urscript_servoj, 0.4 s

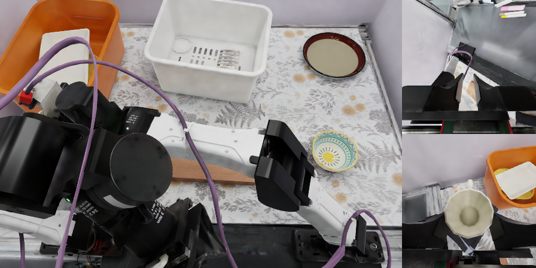R joints 73 133 121 -8 -1 1, 190 337 217, 26 90 -34, 96 -28 0, 80. L joints -95 69 93 -63 24 62, -69 4 361, -46 -66 -59, -36 75 -56, 26. Camera -118 8 775, 48 2 -88, 3 -100 -1
servoj([1.2760, 2.3141, 2.1139, -0.1441, -0.0115, 0.0102]) # right
rq_move(34) # right
servoj([-1.6629, 1.2122, 1.6235, -1.1035, 0.4188, 1.0857]) # left
rq_move(184) # left

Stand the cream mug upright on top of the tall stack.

servoj([1.2756, 2.2969, 2.1011, -0.1325, -0.0117, 0.0122]) # right
rq_move(0) # right
rq_move(183) # left
